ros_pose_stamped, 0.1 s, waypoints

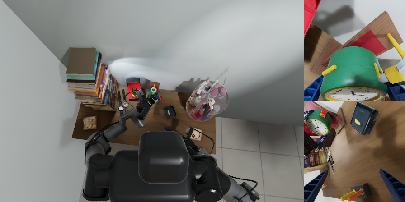R 226 -126 117, 62 47 -63, -33 -57 -75, 100. L 483 -9 109, 72 -35 -60, 24 -69 68, 94. Camera 70 10 1239, 32 -1 -95, 1 -100 1
right_pose: {position: {x: 0.2256, y: -0.1264, z: 0.1173}, orientation: {x: -0.852, y: 0.293, z: -0.242, w: 0.359}}
right_gripper: {position: 0.1003}
left_pose: {position: {x: 0.4834, y: -0.0091, z: 0.1090}, orientation: {x: 0.857, y: 0.254, z: 0.331, w: 0.301}}
left_gripper: {position: 0.0945}

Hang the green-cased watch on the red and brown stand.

right_pose: {position: {x: 0.2260, y: -0.1259, z: 0.1168}, orientation: {x: -0.852, y: 0.291, z: -0.243, w: 0.361}}
right_gripper: {position: 0.1010}
left_pose: {position: {x: 0.4917, y: -0.0108, z: 0.1010}, orientation: {x: 0.857, y: 0.258, z: 0.326, w: 0.305}}
left_gripper: {position: 0.0821}
